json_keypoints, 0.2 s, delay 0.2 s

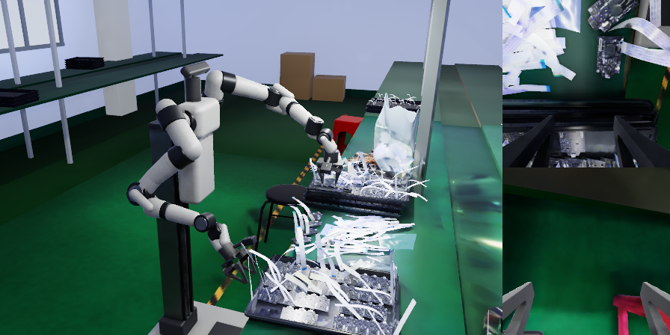R 379 -306 -52, 75 -12 -65, 3 -98 21, 89. L 558 132 160, -1 0 -100, -100 -1 1, 49. Base. Camera 870 -1575 846, -33 88 -34, 93 36 0
{"right": {"points": [289.8, -291.5, 26.4, 378.0, -252.9, -63.7, 380.9, -359.6, -40.3]}, "left": {"points": [558.6, 132.4, 279.8, 523.3, 131.8, 160.0, 592.7, 132.6, 159.6]}, "base": [0.0, 0.0, 0.000]}

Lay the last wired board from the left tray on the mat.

{"done": true}
